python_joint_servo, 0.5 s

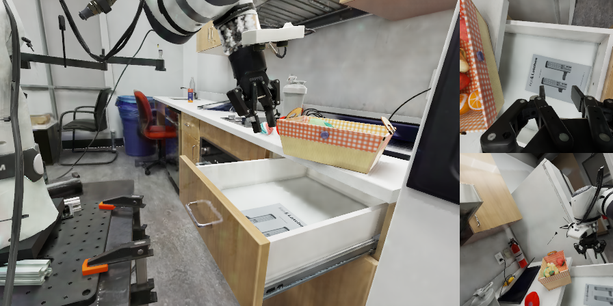R joints 7 -11 -8 -151 -32 153 -78, 483 -26 301, 28 -22 -94, -94 -27 -22, 44. Camera 222 -464 378, 37 89 -28, 93 -37 6
arm.servo_j([0.126, -0.190, -0.144, -2.630, -0.567, 2.675, -1.356])
arm.gripper.move(0.044)

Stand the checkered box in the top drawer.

arm.servo_j([0.194, 0.041, -0.237, -2.150, -0.042, 2.454, -2.035])
